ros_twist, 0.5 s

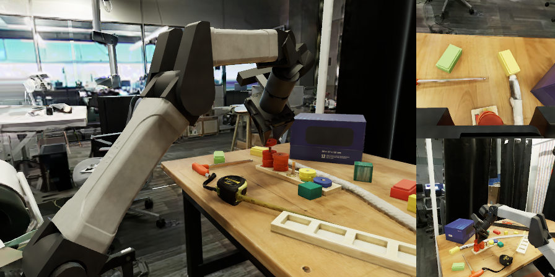R 520 155 84, 28 64 -71, 96 -20 20, 32. Camera 14 -326 234, 54 82 -20, 83 -55 -2

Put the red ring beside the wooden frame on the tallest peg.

twist: {linear: {x: 0.003, y: 0.000, z: -0.016}, angular: {x: -0.01, y: 0.02, z: 0.00}}
gripper: {position: 0.018}
